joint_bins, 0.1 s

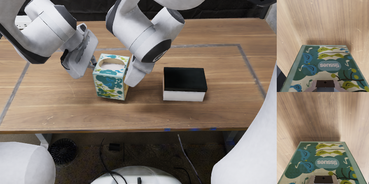R joints 18 16 12 -136 71 160 109, 459 16 135, 11 50 -86, -98 20 -1, 0. L joints 1 15 -6 -134 -46 136 -1, 485 143 142, -8 -52 -85, 98 -19 2, 0. Camera -127 -16 695, 66 0 -76, -2 -100 -2

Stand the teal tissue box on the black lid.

127 123 126 125 124 125 131 0 127 125 127 128 128 127 124 0
